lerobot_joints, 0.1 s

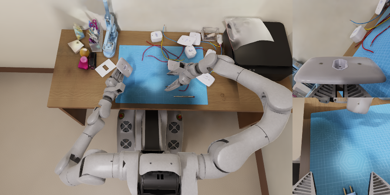R joints 24 -60 -125 -107 60 -25 40, 491 -93 134, 5 56 -83, 99 -15 -4, 99. L joints 101 42 15 -109 14 6 6, 608 199 86, 95 -27 -17, -30 -60 -74, 12. Camera -15 55 1252, 34 -1 -94, 1 -100 2
{"right_j1.pos": 24.3, "right_j2.pos": -60.1, "right_j3.pos": -125.3, "right_j4.pos": -107.5, "right_j5.pos": 60.4, "right_j6.pos": -24.7, "right_j7.pos": 40.3, "right_grip.pos": 82, "left_j1.pos": 101.0, "left_j2.pos": 41.8, "left_j3.pos": 15.1, "left_j4.pos": -109.1, "left_j5.pos": 13.7, "left_j6.pos": 5.6, "left_j7.pos": 6.3, "left_grip.pos": 10}

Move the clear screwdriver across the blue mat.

{"right_j1.pos": 25.7, "right_j2.pos": -64.8, "right_j3.pos": -127.7, "right_j4.pos": -108.5, "right_j5.pos": 55.0, "right_j6.pos": -21.4, "right_j7.pos": 44.3, "right_grip.pos": 83, "left_j1.pos": 100.8, "left_j2.pos": 42.3, "left_j3.pos": 15.6, "left_j4.pos": -108.4, "left_j5.pos": 15.7, "left_j6.pos": 4.4, "left_j7.pos": 7.6, "left_grip.pos": 0}
